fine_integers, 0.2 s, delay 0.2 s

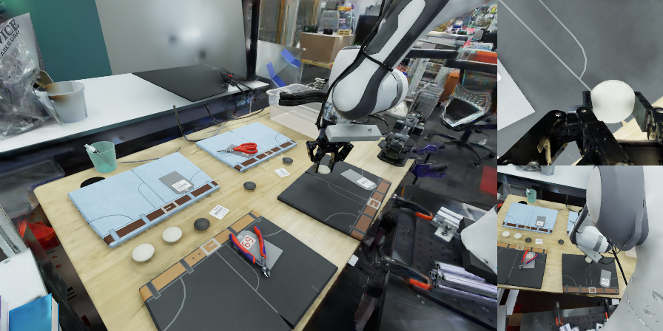R 427 -56 68, -2 -1 -100, 77 64 -2, 43. Camera 308 608 481, 42 -71 -56, -83 -55 7
42650,-5561,6834,-13249,-28277,266,4334

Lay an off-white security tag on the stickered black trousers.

37164,-123,8002,-13396,-28395,-30,271
